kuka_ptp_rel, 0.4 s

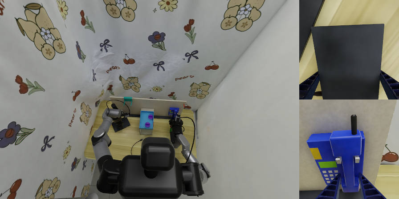R joints -13 -29 26 -99 36 34 -19, 538 -233 139, 97 -2 -24, -3 -100 -3, 34. L joints -61 40 -52 -40 77 66 144, 484 282 19, 8 -14 -99, -89 -47 0, 102. Camera -82 22 1413, 52 -1 -85, 2 -100 2

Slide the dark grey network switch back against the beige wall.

R: GRIP(33.8)
L: PTP_REL {A1 -0.63, A2 -0.85, A3 0.22, A4 2.49, A5 0.59, A6 0.27, A7 2.06}
L: GRIP(103.4)
